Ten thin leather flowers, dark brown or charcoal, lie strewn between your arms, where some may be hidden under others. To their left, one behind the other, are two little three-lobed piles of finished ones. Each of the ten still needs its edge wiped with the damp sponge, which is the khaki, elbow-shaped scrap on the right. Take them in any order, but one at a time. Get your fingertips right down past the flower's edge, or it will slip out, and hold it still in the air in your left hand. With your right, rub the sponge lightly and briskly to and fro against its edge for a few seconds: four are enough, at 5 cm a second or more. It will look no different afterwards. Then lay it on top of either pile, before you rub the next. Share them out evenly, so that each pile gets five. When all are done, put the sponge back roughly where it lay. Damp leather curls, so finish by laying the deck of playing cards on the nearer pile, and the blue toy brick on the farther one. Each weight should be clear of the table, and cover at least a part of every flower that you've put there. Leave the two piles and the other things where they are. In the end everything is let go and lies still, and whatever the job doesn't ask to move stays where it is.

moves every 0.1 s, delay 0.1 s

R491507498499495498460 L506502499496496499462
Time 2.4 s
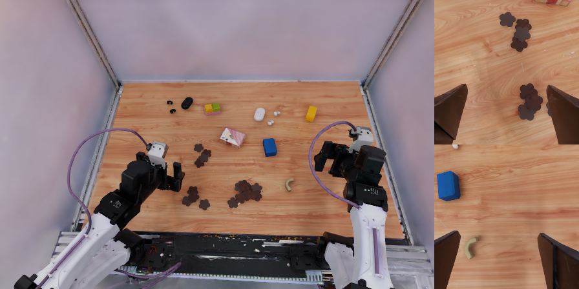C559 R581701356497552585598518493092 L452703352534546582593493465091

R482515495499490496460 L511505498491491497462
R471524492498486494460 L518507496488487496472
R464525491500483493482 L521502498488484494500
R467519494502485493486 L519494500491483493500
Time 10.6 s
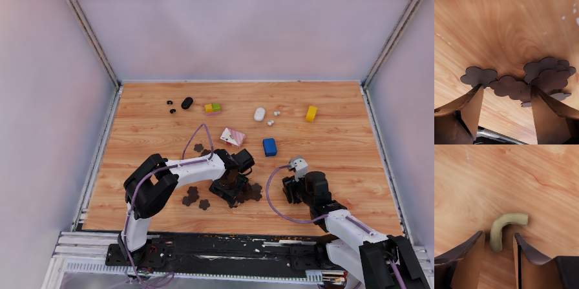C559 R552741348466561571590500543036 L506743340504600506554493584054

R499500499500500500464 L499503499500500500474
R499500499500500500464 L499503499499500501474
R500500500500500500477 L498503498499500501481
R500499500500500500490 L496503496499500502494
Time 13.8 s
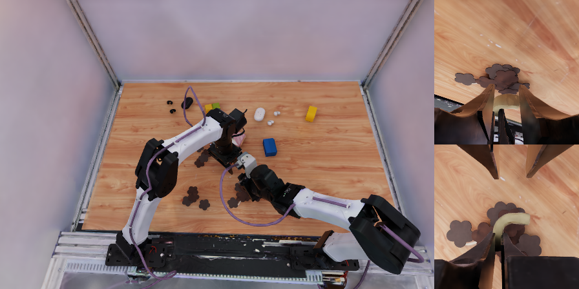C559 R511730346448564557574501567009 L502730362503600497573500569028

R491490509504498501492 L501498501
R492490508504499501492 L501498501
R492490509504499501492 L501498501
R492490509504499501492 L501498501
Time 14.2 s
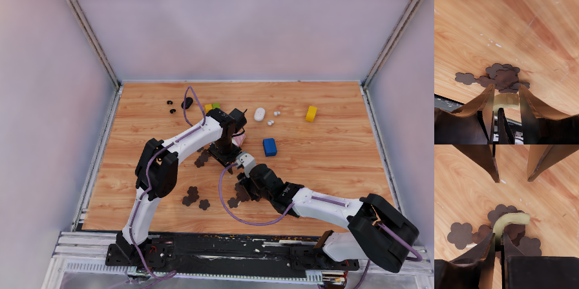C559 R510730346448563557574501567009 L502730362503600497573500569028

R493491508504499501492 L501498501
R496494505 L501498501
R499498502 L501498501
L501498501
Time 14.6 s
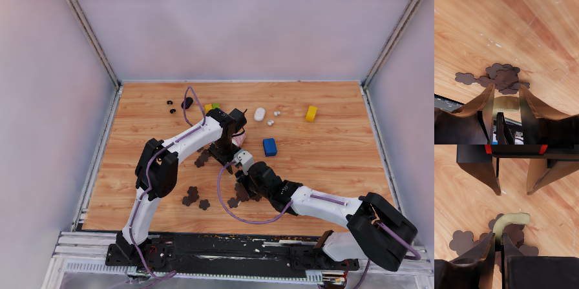C559 R508727348446561558573499568009 L502730362503600497573500569028

L501498501
L501498501
L501498501
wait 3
R511500501499502500492 L505499496502506499525
R522498502499504500492 L509499493503513499525
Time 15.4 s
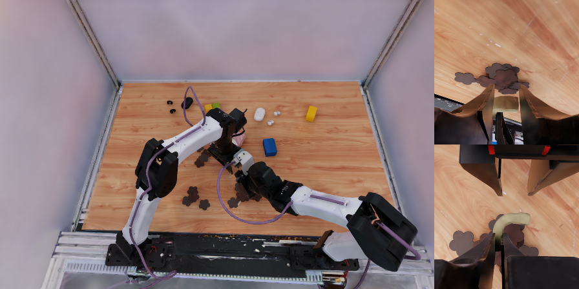C559 R508727348446561558573499569009 L502729362503600497573499569031

R536496503499505500492 L514499487504519498519
R549495502499506499492 L518499484505523498500
R549501497498505498492 L520500483505522498500
R549507492496503497492 L521501482505523498500
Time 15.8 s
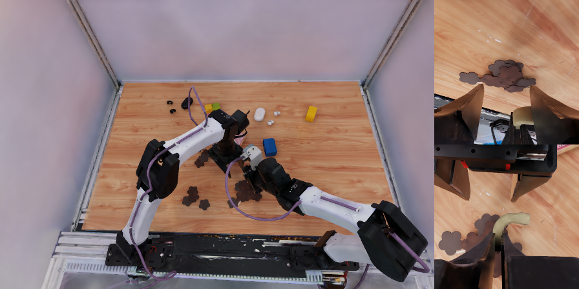C559 R516722352448557564577499564009 L504729359504600498581498559052

R549511490494502496492 L520502484505523498500
R548513489493502496492 L518503487505522498500
R548510490494502497492 L515509490505522498500
R541512487494501497492 L511514493505521499500
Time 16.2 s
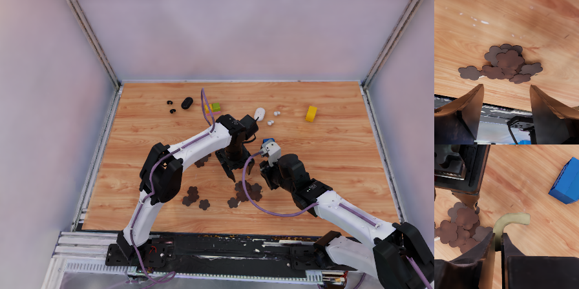C559 R529720354453556568581498558009 L509729355507600500590494542052

R537514486493500497492 L507517496504519499500
R532514486493499497492 L504519496503517500500
R526515485493499498491 L502522495502513502500
R520514485493498499492 L500524494501509503500
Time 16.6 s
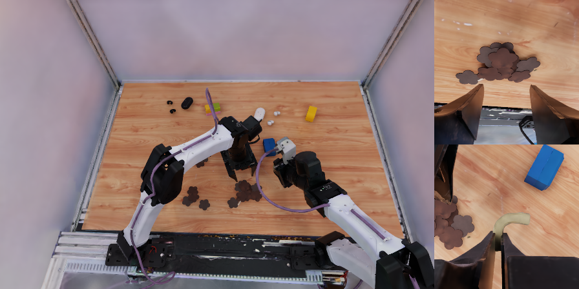C559 R540719355456557569583497555009 L512729355511599503595489528052

R516513485494498499492 L499525493500507503500
R513514485494499499491 L499526493499505503500
R512513486494499499491 L499525493499504504500
R512512487494500500492 L499523494499503503500
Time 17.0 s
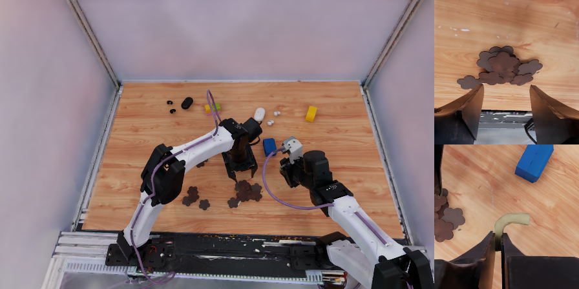C559 R545719354457558569584497555009 L512731354511599503596488524052

R513513487494500500491 L499524494499503504500
R511512488495500500492 L498525493499503504500
R507511488495499500492 L498524493499503504500
R504511488495498501492 L498524493499503504500
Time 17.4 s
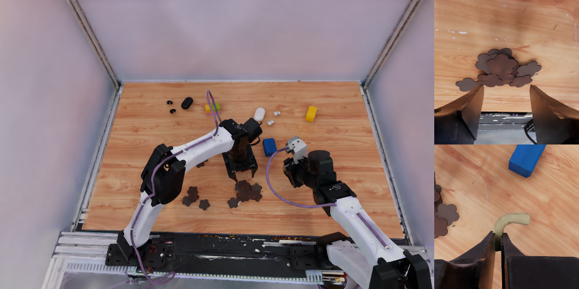C559 R548719354458558570585497553009 L513732355512599504596487524052

R503512488495499501491 L498522493498503504500
R502511488495499501492 L498520493499503504500
R501511488495499500492 L498520492498503504500
R501511488495499500491 L498520493498503504500
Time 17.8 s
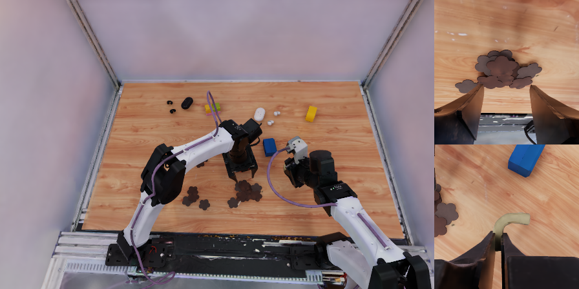C559 R548719354458559569584498554009 L513732355512599504596487524052

R502511489496499500492 L498519493498503504500
R502509491496499500492 L498516495499502504500
R501506495 L498510497
L498503500
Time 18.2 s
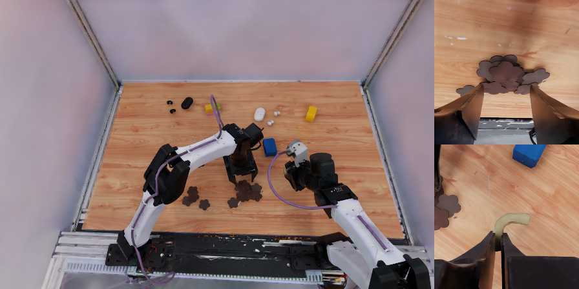C559 R548721351457561566584500555009 L512737353509600502597491522052

L499498502
L500498502
L499498501
L500498501
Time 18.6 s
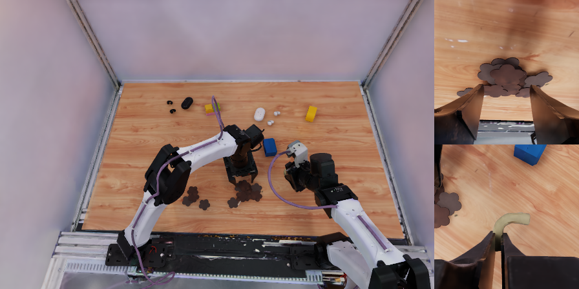C559 R548722351457562566584500555009 L512738353508600502597492521052

L500498501
L500498501
L500498501
L500498500
R500499502 L500498500
R500498502 L500498501
R500498502 L500498501
R500498502 L500498500
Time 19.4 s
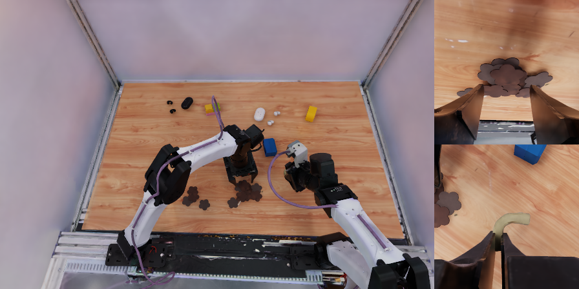C559 R548722351457562565584500555009 L512738353508600502597492521052

R500498502 L500498500
R500498502 L500498500
R500498502 L500498500
R500498502 L501502499500501499500
R500498502 L502506498
R500498501 L502506499
R500498501 L501508499
R500498501 L502509499
R500498501 L501511499
R500498501 L501511499
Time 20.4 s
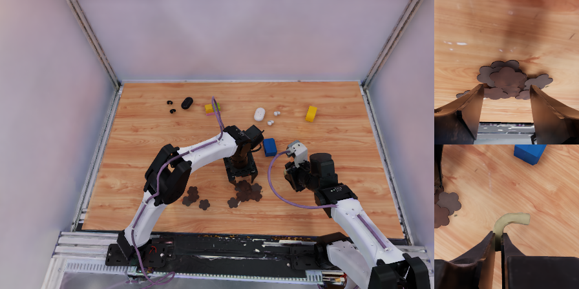C559 R548722351457562566584500555009 L512739353508600503597491521052

L501511499
L501511499
L501511499
L500511499
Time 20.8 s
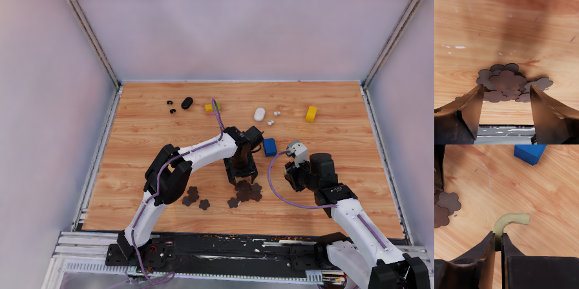C559 R548722351457562566584500555009 L512740353509600503597491521052

L500511498
L500511498
L499510498
L500509498
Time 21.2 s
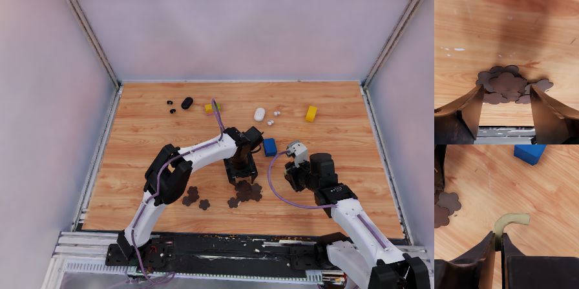C559 R548722351457562566584500555009 L512740353509600503597490521052

L500509498
L499509498
L499509498
L499508498
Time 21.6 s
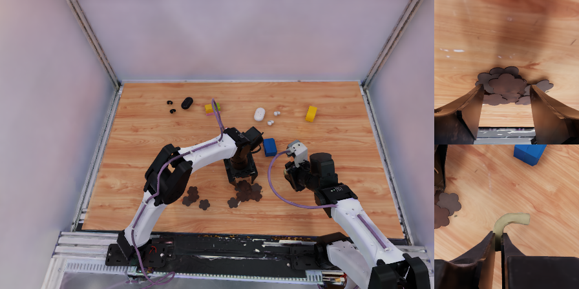C559 R548722351457562566584500555009 L512741353509600503597490521052

L500506499
L500502499
hold
hold
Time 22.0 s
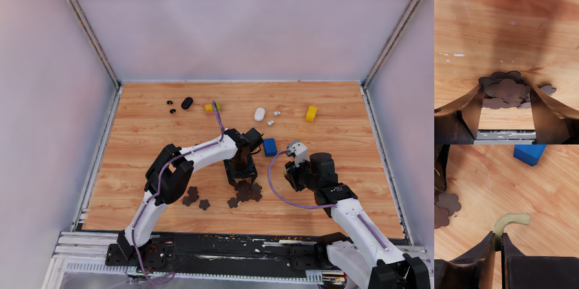C559 R548722351457562566584500555009 L512743353509600503597491521052

hold
hold
hold
L500501500
L500502500
L501502500
L500502500
L500502500
L501502500
L501502500
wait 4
L500502500500500501475
L500502500500500501475
L502501501500500500481
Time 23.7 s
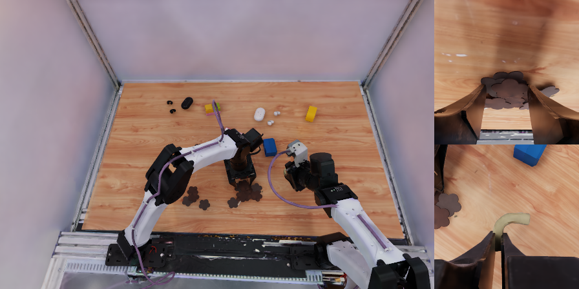C559 R548722351457561566584500555009 L511743352507600503598492520043

L505500501500500498489
L505500501500500498489
L505500502500499498489
L505488502
L505476502
R489502497500499500491 L505472501
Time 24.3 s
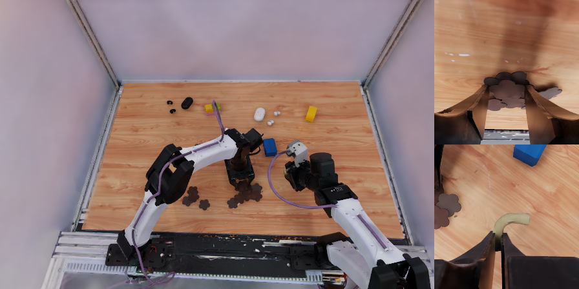C559 R548722351457561566584500555009 L511743352506600502598493520040

R478504495500497500491 L504468501500497498490
R465506492500496501491 L500466501500491498490
R458508490500496501491 L496464501498485499490
R462511491499498501491 L495464502498483499490
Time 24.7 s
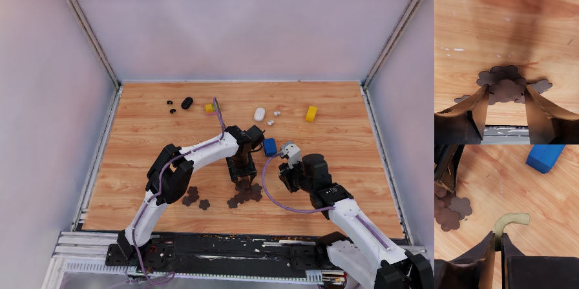C559 R541721350454560565580498559009 L512740353507600502597492522040

R463515491498500501491 L491462508499480498490
R464516492498501501491 L488463511500479497490
R464516493 L484464515500478497490
R463515494498501501491 L481464518501477496490
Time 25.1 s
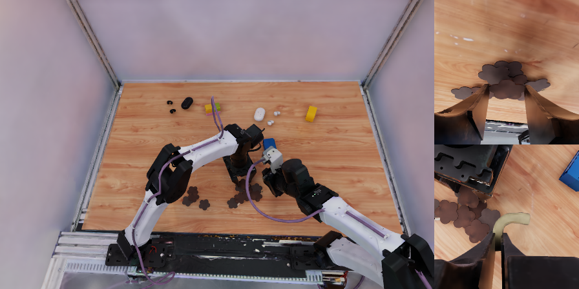C559 R526723346449561560576499566009 L511738355505600501593495537040

R466511497499502501491 L480465516501478496490
R469507499500502502491 L481467512500481497490
R471501502502502503491 L485469510500483496490
R480499503502502503491 L489471506501488497490
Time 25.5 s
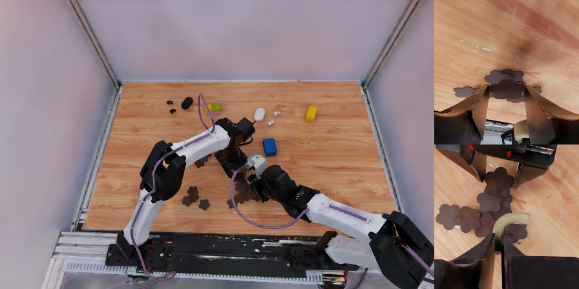C559 R518727344448563558574499567009 L507736359505600501586495551040

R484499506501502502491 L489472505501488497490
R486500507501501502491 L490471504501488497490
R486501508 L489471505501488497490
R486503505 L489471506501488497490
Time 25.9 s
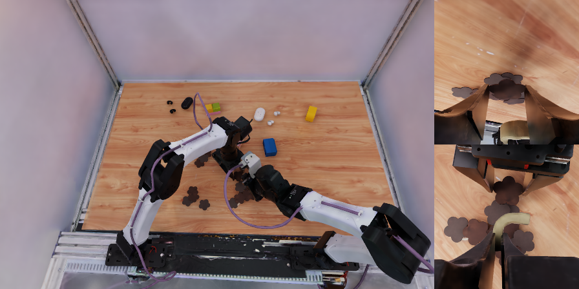C559 R513727346447561559574499567009 L505736360505600500581496559040

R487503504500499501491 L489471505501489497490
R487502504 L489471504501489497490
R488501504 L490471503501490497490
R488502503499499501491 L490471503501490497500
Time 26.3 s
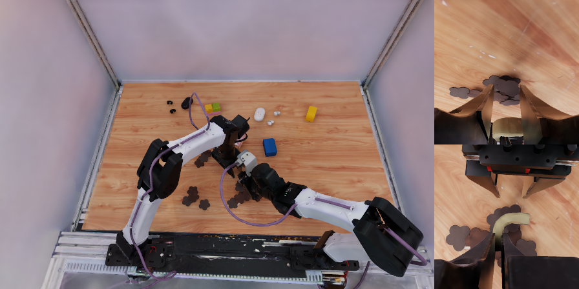C559 R510727347447561559574499567009 L504736361504600500577496564029

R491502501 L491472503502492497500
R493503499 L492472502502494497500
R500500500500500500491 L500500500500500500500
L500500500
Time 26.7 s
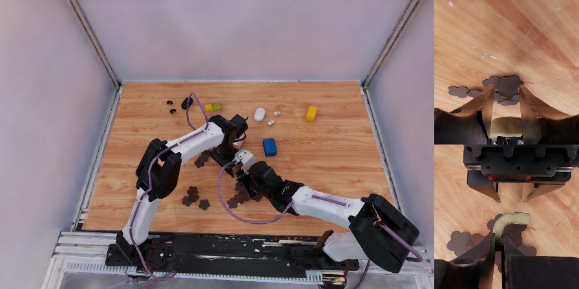C559 R509726349447560559574499567009 L503736362504600500575497567028

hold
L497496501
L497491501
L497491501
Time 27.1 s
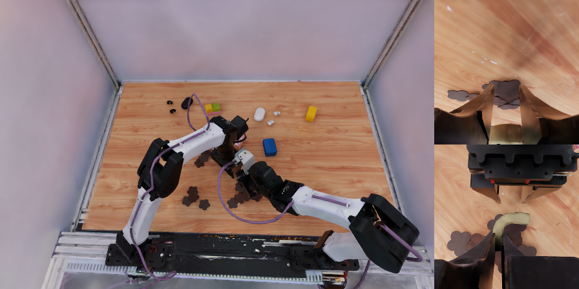C559 R509726349447560559574499567009 L503738362503600499575498567028

L497491500
R510499501500502500491 L498491500
R521498501500503500491 L499491500
R535497502499504500491 L500491501
R547500500498505499491 L500491501
R545510494496503497491 L500492501
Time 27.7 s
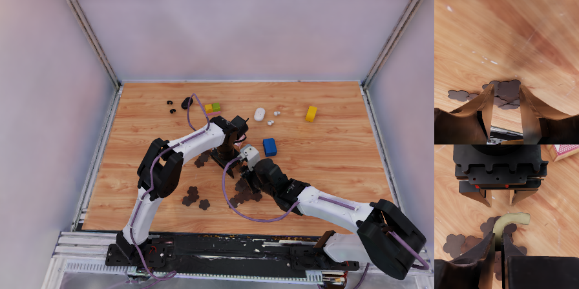C559 R513721352448556564577499564009 L503738362504600499575498566028

R545516489494501495491 L500493500
R544518487493500495491 L499497500
R542517487493499495491
R542516488493500496491 L499503499
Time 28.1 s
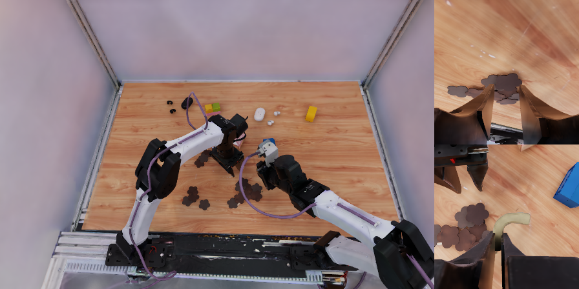C559 R527719354452555568581499558009 L504735362505600501575495566028

R536517486493498496491 L499503499
R532519485492498496491 L499502499
R528520485492497497491 L499503499
R521520485492497497491 L499502499
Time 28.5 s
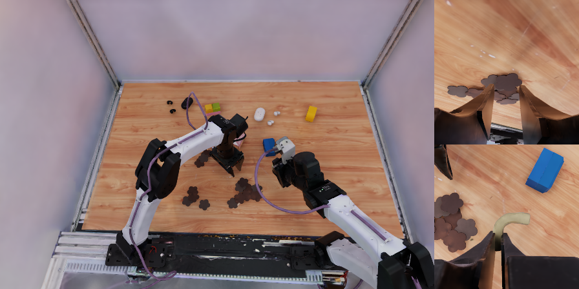C559 R539717355456555571584498554009 L504735362505600501575495566028

R516520485493496498491 L499502499
R512519484493496498491 L499502499
R510518485493497499491 L499502499
R509517486493498499491 L500502499
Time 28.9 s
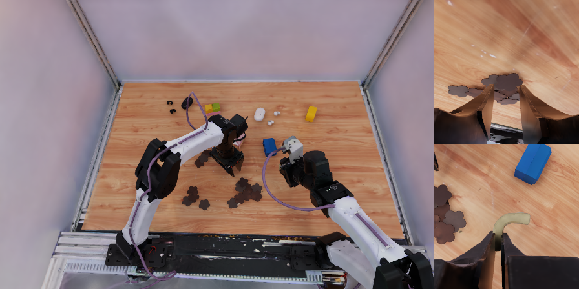C559 R545718355457557571584497553009 L503735362505600501575496566028

R509517487493498499491 L500502500
R508517487493498499491 L500502500
R507516488494498500491 L500502500
R503515488494497500491
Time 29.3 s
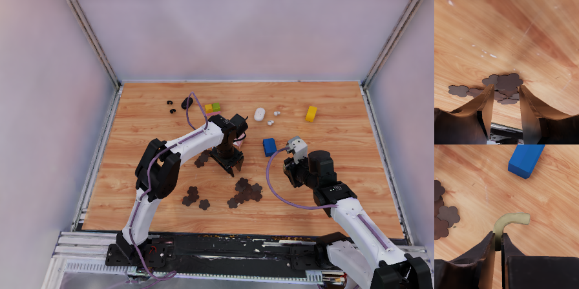C559 R548718354459558570585497552009 L503735362505600501575496566028

R501515488495497500491
R499516488494497500491
R499515488494497500491
R499516488494497500491
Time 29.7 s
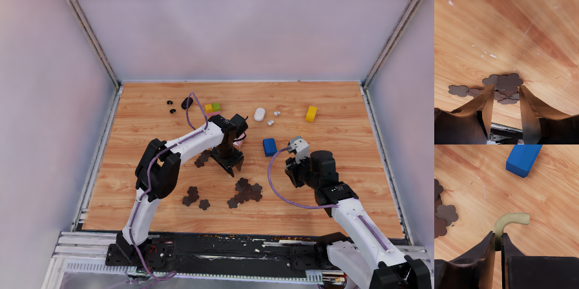C559 R549718354458558570585497552009 L503735362505600501575496566028

R499516489494497500491
R499515490495498500491
R499511492496498500491
R500506495
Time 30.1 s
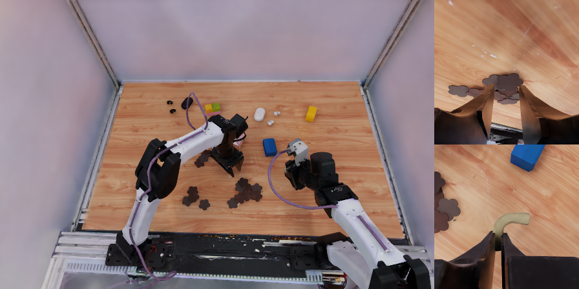C559 R548721352457560567584500554009 L503735362505600501575496566028

R500502499
hold
hold
hold
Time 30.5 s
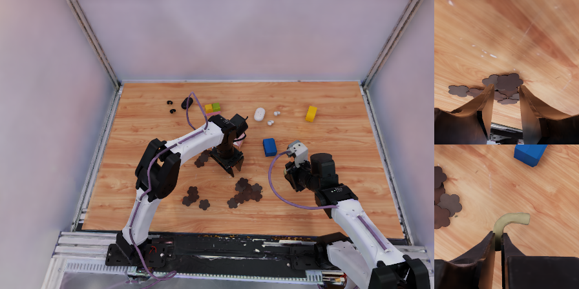C559 R548722351456561566583500555009 L503735362505600501575496566028

hold
hold
hold
hold
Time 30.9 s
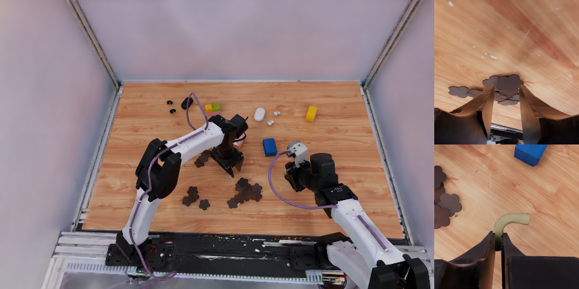C559 R548722351456561566583500555009 L503736362504600500575496566028

hold
hold
L500494500500501500525
L501488500500502500525
L507484496501510501519
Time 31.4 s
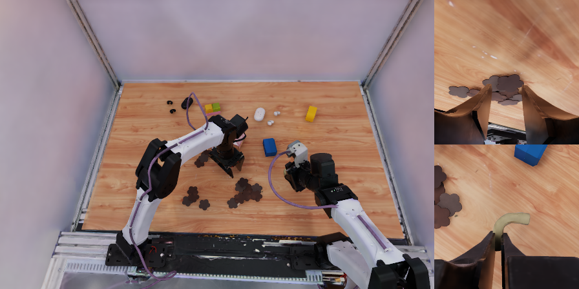C559 R548722351456561566583500555009 L503736362504600500575497566043

L514481493501518501500
L521487488502525502500
L522494482501528503500
L516499481501524503500
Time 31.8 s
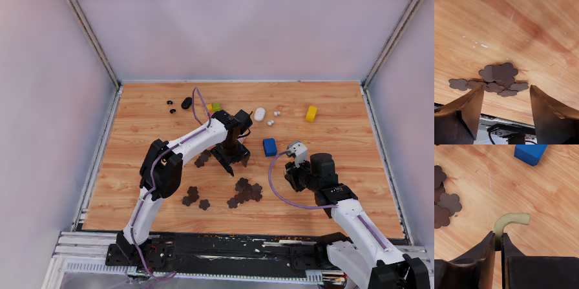C559 R548722351456561566583500555009 L509731361505600501584495554053

L509505485501523504500
L503507493502522503500
L503507498503520502500
L502507500503515501500
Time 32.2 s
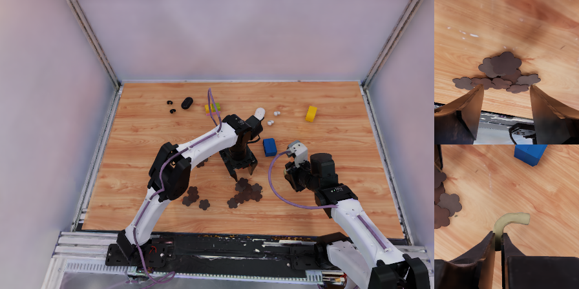C559 R548722351456561566583500555009 L511734357503600498592498538053

L503506499503510501500
L504505501503507500500
L504507501503504500500
L505510501503503500500
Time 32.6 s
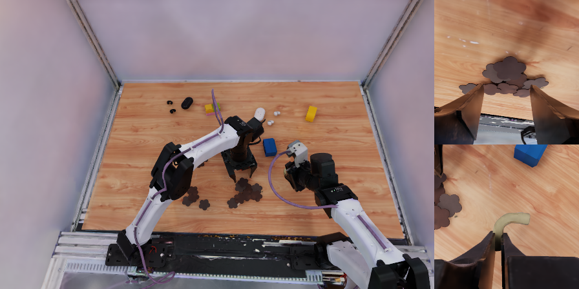C559 R548722351456561566583500555009 L510736356501600498595500530053

L504509501503503500500
L504508500503503500500
L503506500502503500500
L503505500502503500500
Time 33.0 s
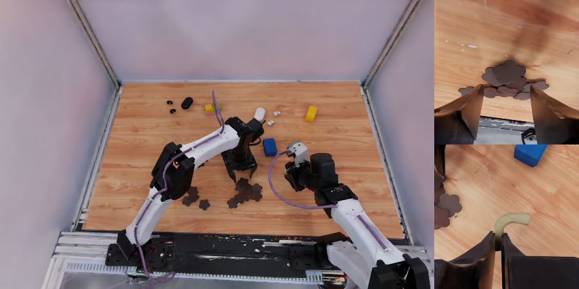C559 R548722351456561566583500555009 L511737357501600498595499530053

L503504499502503500500
L503504499502502500500
L502504499
L502502500
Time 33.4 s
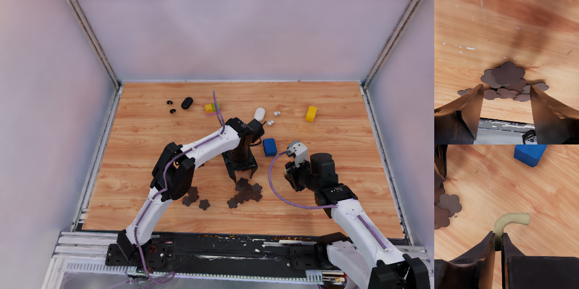C559 R548722351456561566583500555009 L511738356501600499596499528053

hold
hold
hold
hold
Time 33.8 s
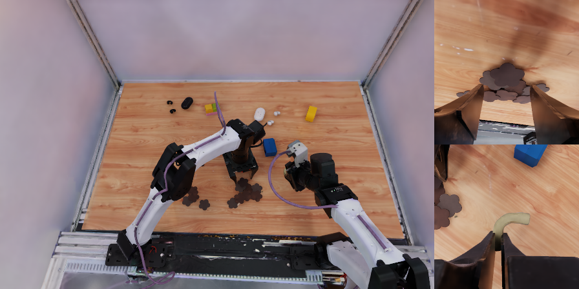C559 R548722351456561566583500555009 L511738356501600500596499528053

hold
L500504500
L499507499
L499508499500501500500
L499509499
L500508500
L500509500
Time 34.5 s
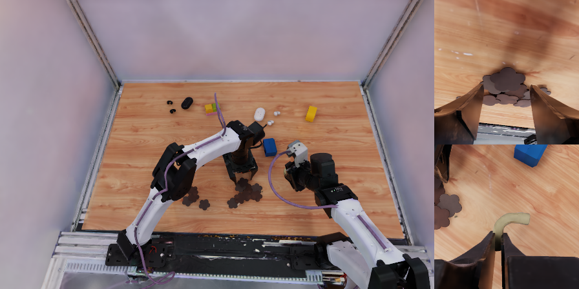C559 R548722351456561566583500555009 L511740356502600500596498527053

L499510499
L498510498
L498509499
L498507498
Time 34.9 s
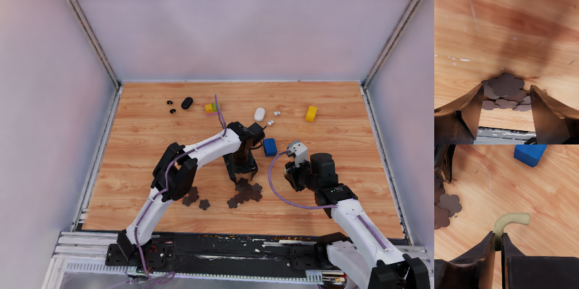C559 R548722351456561566583500555009 L511742356502600500596498527053

L499506499
L499505499
L499505499
L499505498
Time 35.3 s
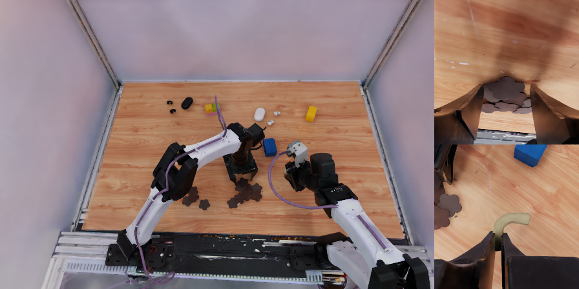C559 R548722351456561566583500555009 L512743357502600501596498527053

L498504498
L498504498
L498503498
L498503498
L498503498
L498503498
L498503498
L498503498
L498503498
L498503498500500500475
L498503498500500500475
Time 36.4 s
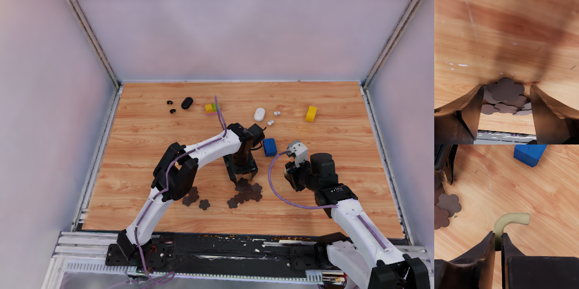C559 R548722351456561566584500555009 L511743356501600501596499527050

L500502499500499500481
L503502500500499499489
L503502500500499499489
L503502500500499499489
